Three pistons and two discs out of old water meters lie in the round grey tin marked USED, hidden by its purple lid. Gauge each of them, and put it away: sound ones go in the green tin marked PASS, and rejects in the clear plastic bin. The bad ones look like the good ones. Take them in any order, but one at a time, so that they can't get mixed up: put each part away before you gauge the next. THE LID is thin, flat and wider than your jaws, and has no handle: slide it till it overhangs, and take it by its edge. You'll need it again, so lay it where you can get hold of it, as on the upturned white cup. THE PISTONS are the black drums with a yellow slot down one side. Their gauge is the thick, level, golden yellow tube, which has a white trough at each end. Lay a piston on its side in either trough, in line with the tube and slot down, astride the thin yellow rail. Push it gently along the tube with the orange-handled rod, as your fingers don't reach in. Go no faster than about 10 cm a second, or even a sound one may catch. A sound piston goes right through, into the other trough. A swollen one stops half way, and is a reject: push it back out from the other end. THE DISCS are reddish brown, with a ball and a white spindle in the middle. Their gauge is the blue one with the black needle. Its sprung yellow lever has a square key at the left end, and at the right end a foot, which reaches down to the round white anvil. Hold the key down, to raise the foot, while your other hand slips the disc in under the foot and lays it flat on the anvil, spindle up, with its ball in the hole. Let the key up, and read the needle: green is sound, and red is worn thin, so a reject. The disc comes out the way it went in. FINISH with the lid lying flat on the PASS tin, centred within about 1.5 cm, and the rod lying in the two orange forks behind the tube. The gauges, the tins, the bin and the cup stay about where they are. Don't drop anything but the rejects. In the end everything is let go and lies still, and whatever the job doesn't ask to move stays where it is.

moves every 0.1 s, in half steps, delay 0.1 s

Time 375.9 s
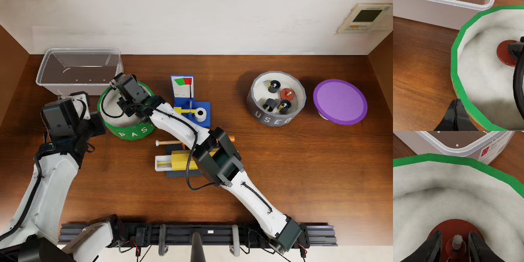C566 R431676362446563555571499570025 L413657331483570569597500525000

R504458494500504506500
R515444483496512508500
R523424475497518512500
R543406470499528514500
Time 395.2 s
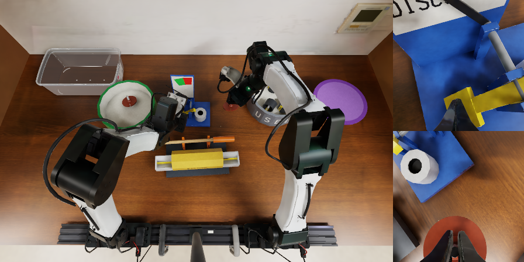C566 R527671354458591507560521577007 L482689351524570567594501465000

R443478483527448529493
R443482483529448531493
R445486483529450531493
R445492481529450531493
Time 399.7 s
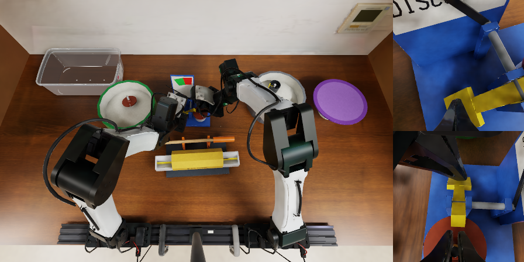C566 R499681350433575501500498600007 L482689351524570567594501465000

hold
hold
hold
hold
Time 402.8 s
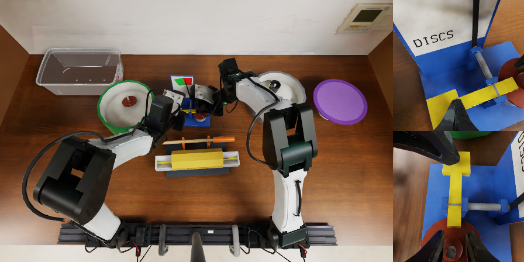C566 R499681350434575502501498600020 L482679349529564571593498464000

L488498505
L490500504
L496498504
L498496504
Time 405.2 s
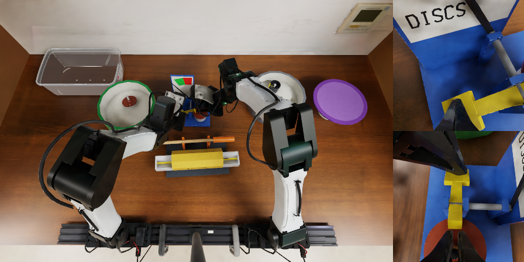C566 R499681350434575502501498600007 L480687351524568569594500466000

R502478500 L508510492
R502478500 L504508494
R502478500 L504506494
R502478500 L504504496
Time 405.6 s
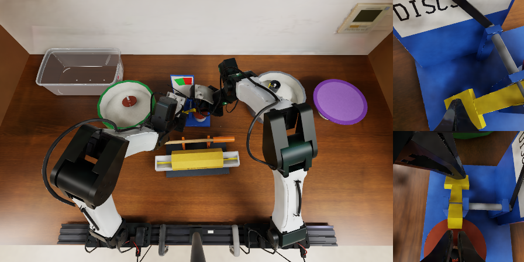C566 R499681350434575502501498600007 L481689351524570568594501466000

R502478498 L504502498
R500478500 L504500498
R500478500 L504500498
R502482500
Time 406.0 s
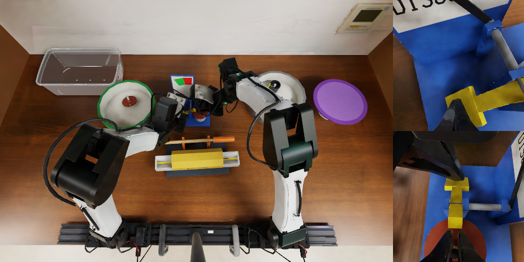C566 R499680350434575502501498600007 L481689351523570567594501466000

R502490500 L504498500
hold
hold
hold
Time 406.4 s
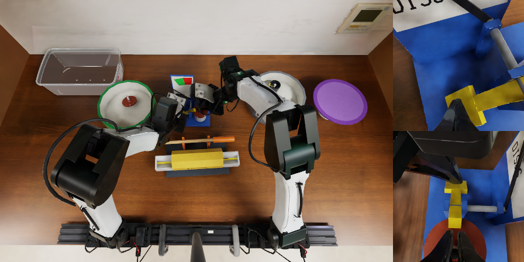C566 R499678350434575503501497600007 L481689350524570567594501466000

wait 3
R512498501504498500493
R526496501506496500493
R538492506508494500493
R553490516508496502493
R565496521502498498493
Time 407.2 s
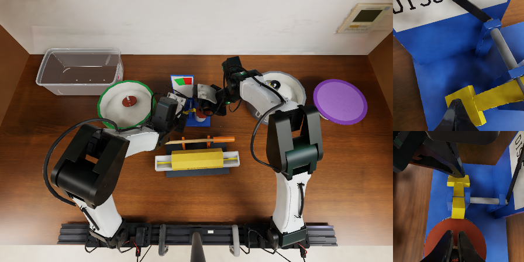C566 R503678350434575503500496600007 L481689350524571567594501466000

R569502521494498496493
R567510523486498493493 L500496500
R567530525477500489493 L500492500502500498500
R555566513473500487493 L492480500504498498500
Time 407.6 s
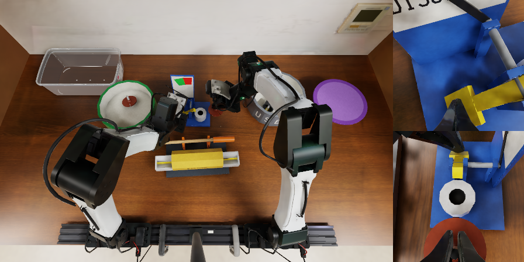C566 R514675350437578498501504600007 L481689350524571567594501465000

R541584510475498485493 L486468501508496496500
R522580509481498489493 L484454499510496496500
R511572512488498493493 L480442499514496493500
R507562512492498496493 L480432499516496493500
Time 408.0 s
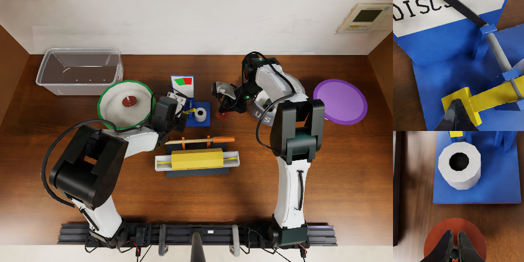C566 R520683350442581487502517598007 L482687350525569568594500465000

R504558510492498498493 L478434499516494495500
R502548508494498500493 L476432503516492495500
R502540508 L474434505516492495500
R502532508 L472438507516490497500
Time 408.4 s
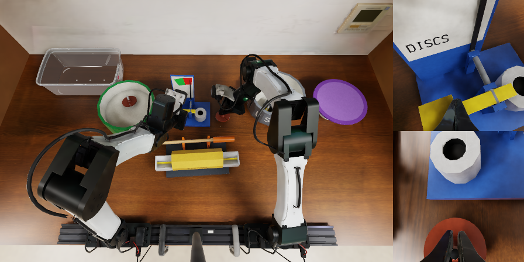C566 R521687350443581485502520598007 L483679351530564571593498463000

R502530508 L472446505514490497500
R502530508 L470456505512488499500
R502530508 L468460502508488502500
R502526506 L468462500504488502500
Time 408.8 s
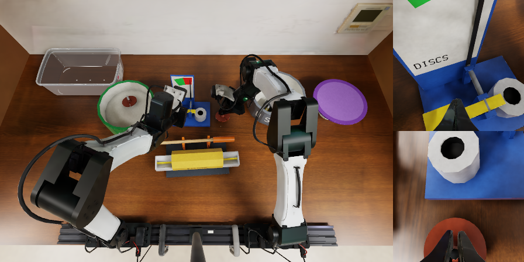C566 R521688350443581484502520598007 L484674351531561573593498463000

R502516504 L468458502504488502500
R500504504 L470450505508488502500
L472442509510488502500
L473442513512488499500
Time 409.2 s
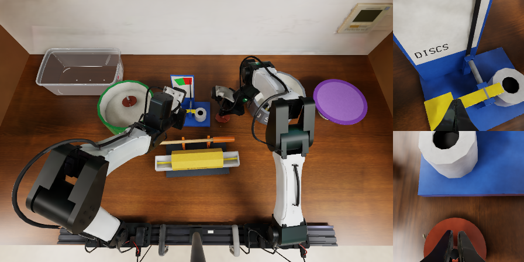C566 R521691351443581483502521598007 L482674348530565570593498462000

L475446517512488499500
L475452517512488499500
L475456517512488499500
L475456517512488499500
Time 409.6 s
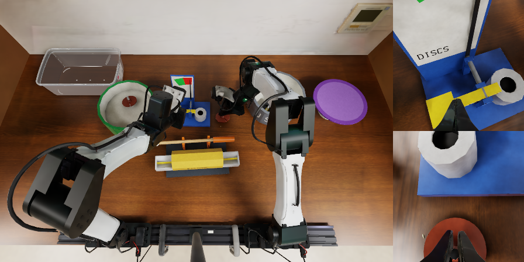C566 R521691351443581483502521598007 L482672348530565570593498462000

L475456517512488499500
L477462517510490500500
L480480511506492502500
L482494507502492502500
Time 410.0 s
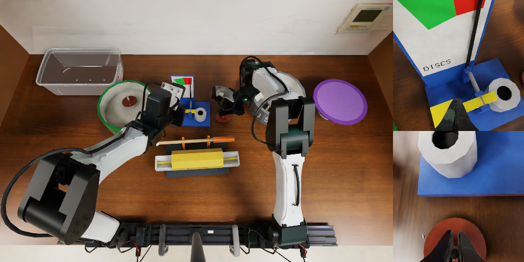C566 R521691351443581483502521598007 L482667349530561573593498463000

L488502505500494502500
L492502502
L496502500
hold
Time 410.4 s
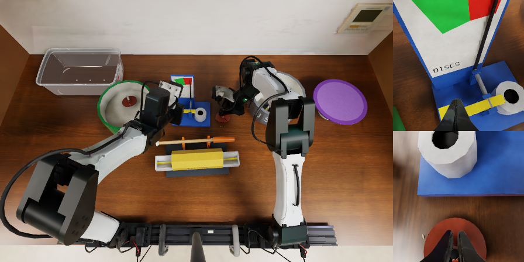C566 R521691351443581483502521598007 L480667350527561574594499466000

hold
hold
R500500500500500500519
R500500500500500500519
R500496500500500500515
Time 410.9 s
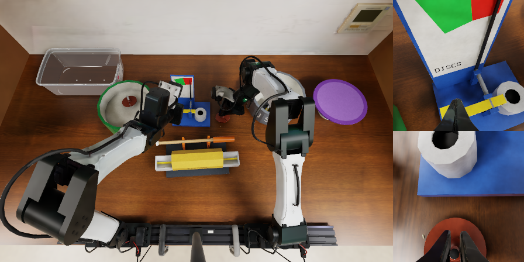C566 R521691351443581483502521598010 L480667350527561575594499466000

R502490500
R508474498500508498500 L504498502500500496500
R514458493498516498500 L508494504500498494500
R520446493496530496500 L528494499496498492526
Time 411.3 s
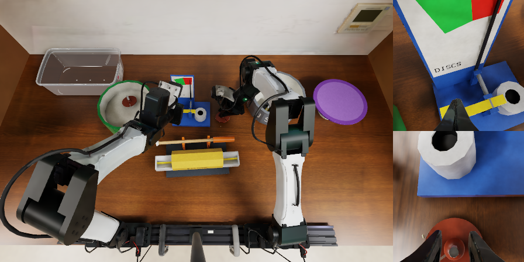C566 R521691351443581484502521598025 L480667350527561575594499466000

R524432495496542496500 L548492496494498490526
R524422501500552496500 L570496491492498490516
R524424501498556496500 L583506486488498493500
R526432497494560494500 L583522484484496493500
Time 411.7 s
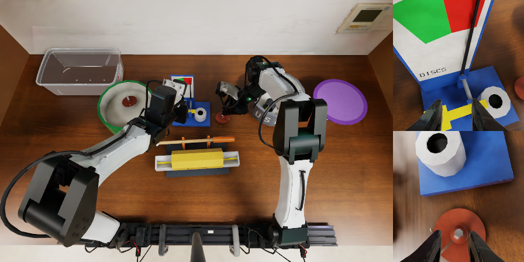C566 R524685351442581493520522595025 L487664349529562573594494468026

R528440495492560494500 L579536484482494495500
R532444495492562492500 L575546484482494495500
R536446494492562492500 L577548484484494495500
R538448496494564492530 L577550484484494495500
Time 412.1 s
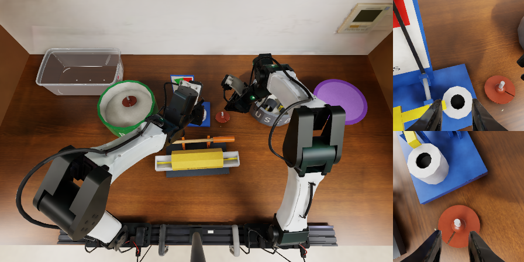C566 R527678352443582508545523586025 L499665346531566569594488469026

R540450496494564492530 L575554484482494497500
R544454496494564492515 L573560487482494499500
R548456496494564492500 L572564491484496499500
R552460496494564492500 L566572499484498499500
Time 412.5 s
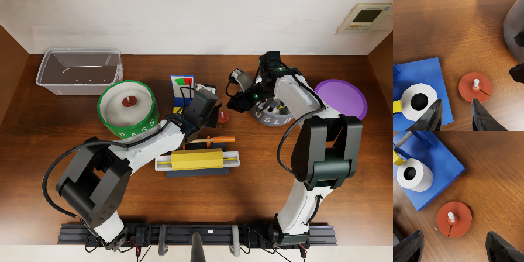C566 R531672353449583522568523570054 L512670344532570564594483471026

R554462495494564492500 L558578503484500501500
R556466497496564492500 L541574510488498503500
R558468497496566490500 L531570513490500504500
R562474495496566490500 L520554507492500504500
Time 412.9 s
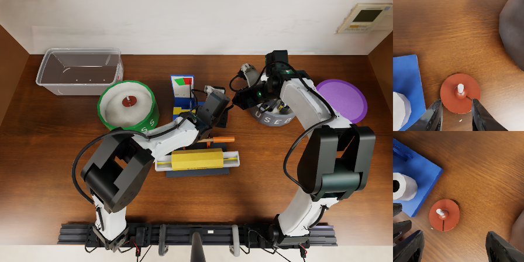C566 R537668354459585532585523548054 L519677347532573561595480474026

R564476495498566490500 L516540499494502504500
R566480495498566490500 L510532494494502504500
R568484497500566490500 L510532494494502504500
R568486497500568490500 L510532494494502504500
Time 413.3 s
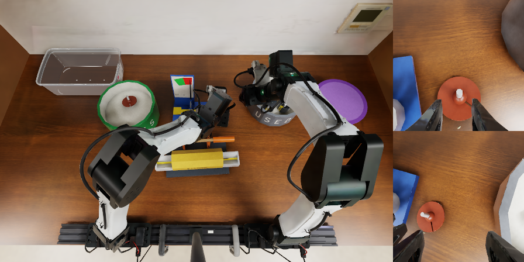C566 R544666355472588539595521521054 L520679348531573560595480475026

R568488495500568490500 L510534494496502504500
R568488495500568490500 L508532490496502504500
R570488495502568490500 L506520492
R572488497504568490500 L502508496
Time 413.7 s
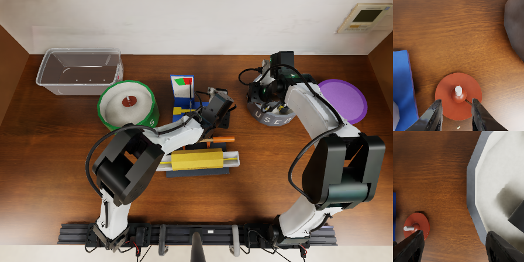C566 R551668356486590542598519493054 L521682347531575559595481474026

R572492495504568490500
R572492495502568490500
R572496495502568490500
R568500493499560486500
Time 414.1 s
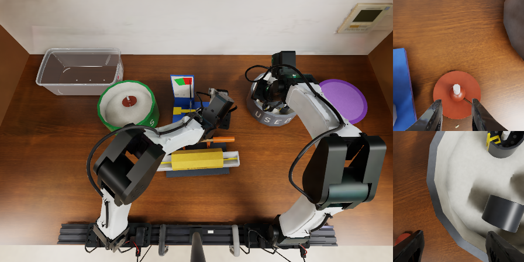C566 R557668357499590544594517469054 L521683347531575558595481474026

R562504493497550484500 L498504500
R556504495497540484500 L498504500
R546498498499530486500 L498504498
R536498500499522488500 L498504498
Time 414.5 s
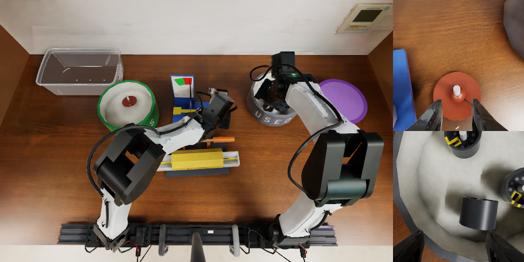C566 R564670356512591539584512447054 L521683347531575559595481474026

R530502501499516488500
R526508501498512490500
R524510499498512490500 L498502498
R524508499498510490500 L498502498
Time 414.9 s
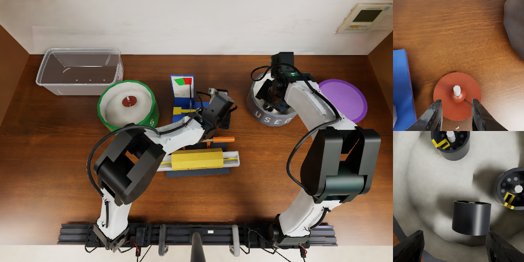C566 R566672356515592537582509444054 L521683347531575559595481474026

R524500499500510490500
R522494501502510490500
R522490501502510492500
R520490499502510492500
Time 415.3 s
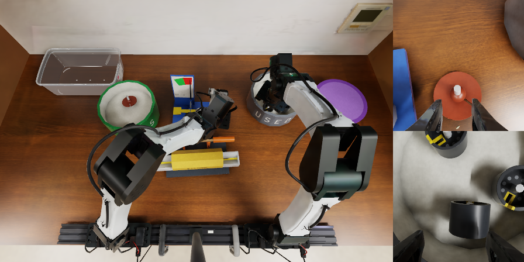C566 R566674356516592535582508443054 L521683347531575559595481474026

R520492499502508492500
R520492499502508492500
R518492499502508492500
R512494499502506494500
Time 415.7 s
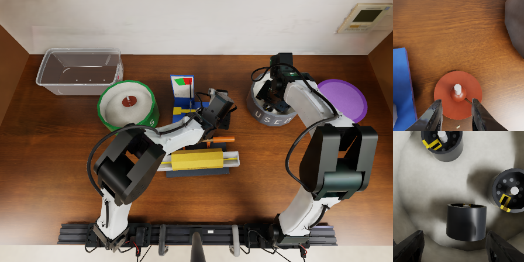C566 R567673356518592535581507441054 L521683347531575559595482474026

R506494500
R502496500
hold
hold
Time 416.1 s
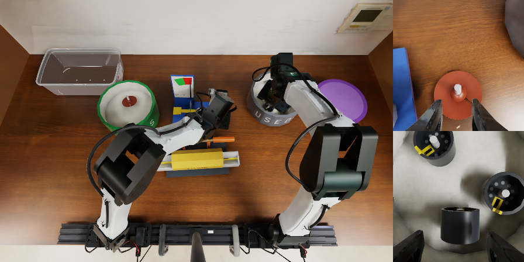C566 R569673356521591535579505439054 L521683347531575559595482474026

hold
hold
R498496500
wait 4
R500512502498498502500 L504514510
R502526502494500502500 L511526518
R502524502494500502500 L509526518
R502536504492500502500 L513522523
R502542504490500502500 L519506531504498496500
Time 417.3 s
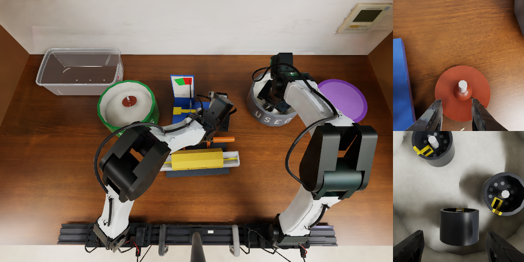C566 R569674356521591535579504439054 L521689347529577557595483475026

R502540502490500502500 L520498533504498494500
R502538502490500502500 L515498529504498494500
R504534502492500502500 L513496529504498494500
R504534502492500502500 L515496529504498494500
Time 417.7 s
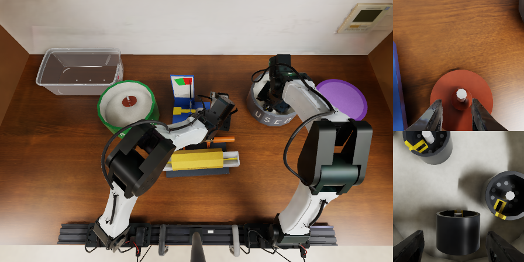C566 R569677357522592532579503439054 L522691348529577557595483475026

R502534500492500502500 L515494527504498494500
R502534502492500502500 L511492524504498494500
R502534502492500502500 L509488522504500494500
R502534502492500502500 L509486520504500496500
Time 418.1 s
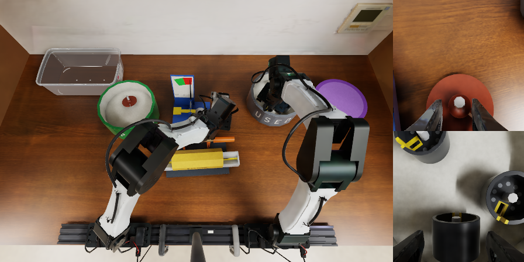C566 R570680357522593530579501438054 L523693349529577557595483475026

R502530500492500502500 L511486518504500496500
R500524498494498502500 L511486518504500496500
R500520498 L507490514
R500520498 L504496508
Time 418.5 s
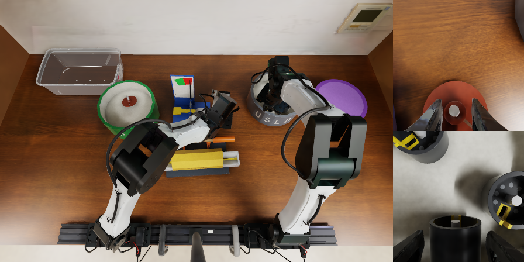C566 R570681357522593529579501438054 L525691351530576558595482475026

R500520498 L500500506
R500520498
R500518498
R498512500
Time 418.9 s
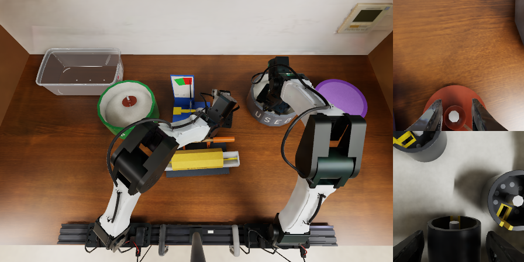C566 R570683357521594528579501438054 L525691352530575558595482475026

R498506500
hold
hold
hold
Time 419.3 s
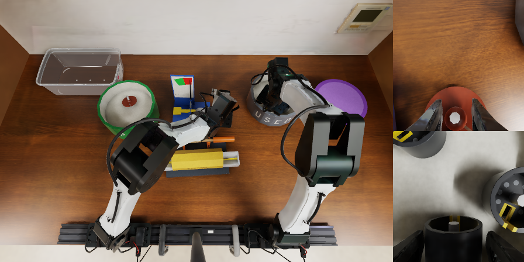C566 R570684357520594527579500439054 L525691352530575559595481475026

L500500500500500500475
L500500500500500500475
L500500500500500500493
L500500500500500500495
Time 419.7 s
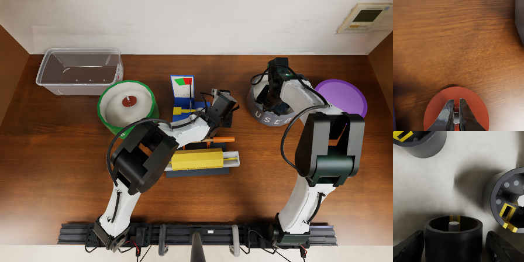C566 R570684357520594527579500439054 L525691352530575559595481475006

L500494500502500500495
L500490500502500498495
L500470500504500496495
L500452498506500494495
L493434488508500492495
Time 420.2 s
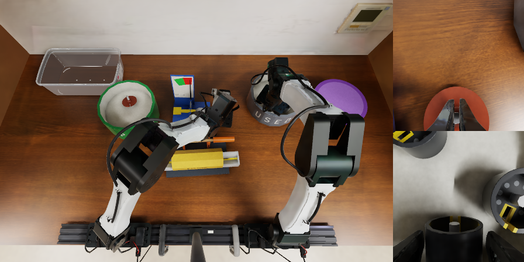C566 R570684357520594527579500439054 L525691352530575559595481475006

L487416481510498490495
L474406459510500492495
L465410444510500494495
L461424438508502496495
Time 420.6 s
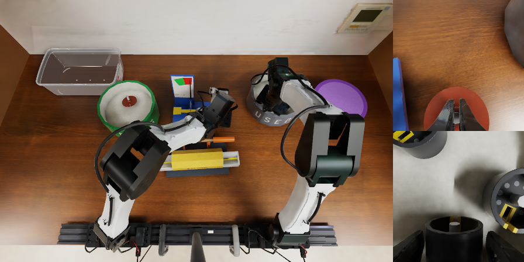C566 R570684357520594527579500439054 L523685350532573561595480475006

L443426441506502498495
L427420439506502500495
L408412452508502500495
L394410469508502502495
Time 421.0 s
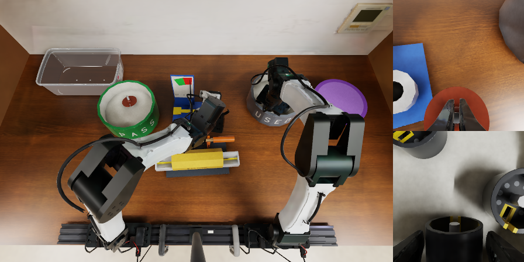C566 R570684357520594527579500439054 L515675341533571562594479474006

L395426483506502504495
L407444484504502506495
L421456484502504506495
L423462488502504506495
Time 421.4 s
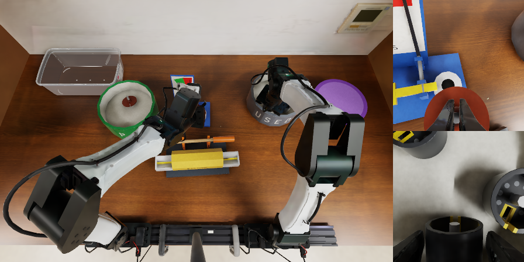C566 R570684357520594527579500439054 L499662341531569566595481476006

L422460492504502506495
L422462494504502506495
L424464496502502508495
L422468498502504508495
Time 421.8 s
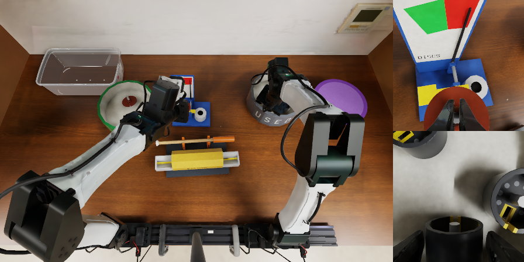C566 R570684357520594527579500439054 L484656343526569567596484479006

L426464503504504506495
L428454509508504504495
L431450513508504504495
L433446517510504504495
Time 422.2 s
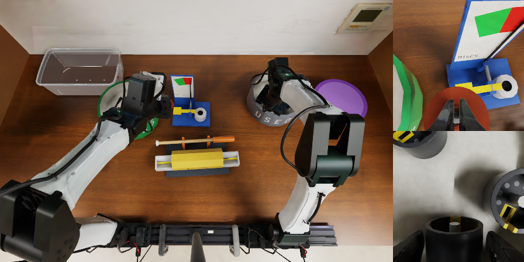C566 R570684357520594527579500439054 L469654346522571567598487482006

L435446521510504504495
L435450523510504504495
L435454525508504504495
L435468527506504504495
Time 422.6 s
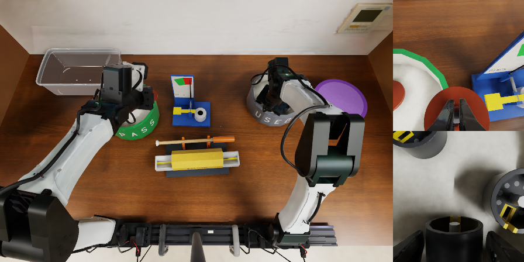C566 R570684357520594527579500439054 L456649351518569570598490484006

L435480531504504504495
L437494531502504504495
L439496531500502504495
L439496533502502502495
